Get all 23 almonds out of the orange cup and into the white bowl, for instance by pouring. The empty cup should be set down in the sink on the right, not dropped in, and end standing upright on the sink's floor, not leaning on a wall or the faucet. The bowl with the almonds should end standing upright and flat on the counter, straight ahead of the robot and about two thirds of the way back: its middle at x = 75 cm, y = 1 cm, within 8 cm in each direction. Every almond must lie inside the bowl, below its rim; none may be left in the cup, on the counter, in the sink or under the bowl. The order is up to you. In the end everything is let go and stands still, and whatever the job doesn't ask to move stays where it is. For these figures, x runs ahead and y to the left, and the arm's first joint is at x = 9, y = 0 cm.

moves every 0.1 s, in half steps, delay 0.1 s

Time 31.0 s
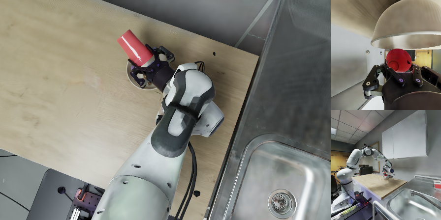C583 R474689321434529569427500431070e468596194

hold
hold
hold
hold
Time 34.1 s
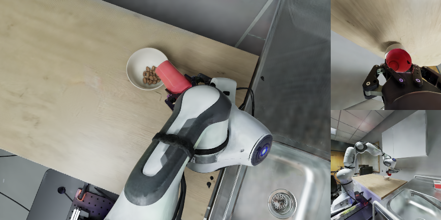C583 R508684291457573553421499438070e458585180

R564506423473514477490
R564506423475514478490
R564506425475514478490
R563504427475514478490
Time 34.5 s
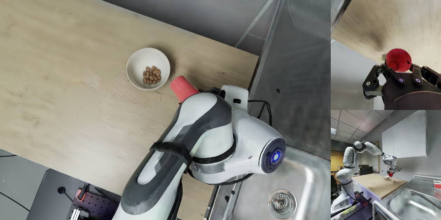C583 R519686280468585542419498442070e458584178

R565504428475514478490
R566502431475514478490
R567500433477514479490
R568500436477512479490
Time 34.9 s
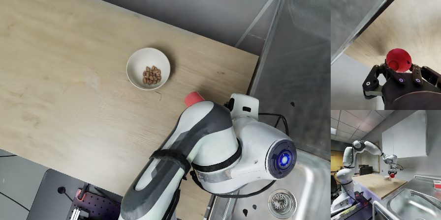C583 R530688268478593530416498446070e458584177

R569500439477512479490
R568500440476512481490
R569500443476512481490
R568502445475510482490
